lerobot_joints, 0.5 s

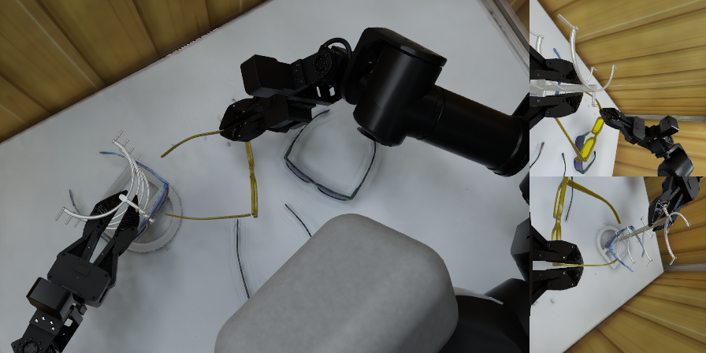R joints -17 -37 31 -122 -9 56 48, 410 -44 140, 21 68 -71, 95 -32 -3, 2. L joints 28 20 11 -124 9 10 -53, 373 143 193, 57 -78 -25, -82 -57 -6, 12. Camera 159 23 1115, 15 -9 -98, -49 -87 0
{"right_j1.pos": -17.3, "right_j2.pos": -36.7, "right_j3.pos": 31.0, "right_j4.pos": -121.9, "right_j5.pos": -9.0, "right_j6.pos": 55.5, "right_j7.pos": 48.3, "right_grip.pos": 3, "left_j1.pos": 27.6, "left_j2.pos": 20.3, "left_j3.pos": 11.0, "left_j4.pos": -124.0, "left_j5.pos": 8.6, "left_j6.pos": 10.3, "left_j7.pos": -52.9, "left_grip.pos": 13}

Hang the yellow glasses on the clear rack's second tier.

{"right_j1.pos": -18.4, "right_j2.pos": -34.3, "right_j3.pos": 32.9, "right_j4.pos": -127.5, "right_j5.pos": -7.5, "right_j6.pos": 61.5, "right_j7.pos": 50.0, "right_grip.pos": 0, "left_j1.pos": 27.6, "left_j2.pos": 20.3, "left_j3.pos": 11.0, "left_j4.pos": -124.0, "left_j5.pos": 8.6, "left_j6.pos": 10.3, "left_j7.pos": -52.9, "left_grip.pos": 7}
